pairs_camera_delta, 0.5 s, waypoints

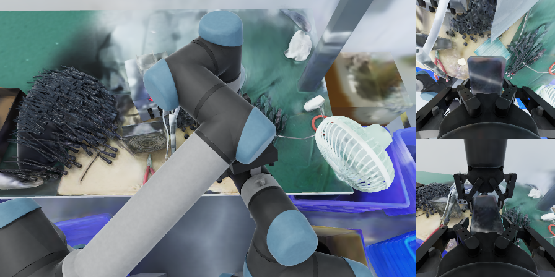R 58 21 634, -27 -50 82, 95 -29 13, 85. L 39 -25 666, 6 57 82, 94 -31 15, 77. Camera 748, 0 -42 -91

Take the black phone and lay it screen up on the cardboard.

R: position x=+32 y=+56 z=-28 rotation rx=-7.2 ry=+2.6 rz=-0.4 grip=+1 | L: position x=-11 y=-3 z=-21 rotation rx=+0.1 ry=-0.4 rz=-0.2 grip=-10
